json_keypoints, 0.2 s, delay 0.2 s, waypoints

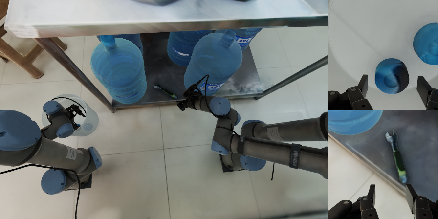R 365 -164 273, 43 37 -82, 64 -77 -1, 45. L 312 552 48, -12 12 -99, -71 -71 0, 70. Camera 77 4 1089, 28 -7 -96, -10 -99 5
{"right": {"points": [313.4, -208.5, 371.7, 344.5, -138.8, 273.6, 386.2, -188.3, 273.0]}, "left": {"points": [326.6, 537.8, 166.5, 280.2, 520.7, 48.3, 343.9, 584.1, 48.3]}}

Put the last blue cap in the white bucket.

{"right": {"points": [313.2, -209.0, 371.0, 344.1, -139.1, 272.9, 386.1, -189.0, 272.3]}, "left": {"points": [326.8, 537.4, 181.4, 279.9, 520.8, 63.3, 344.3, 584.0, 63.3]}}
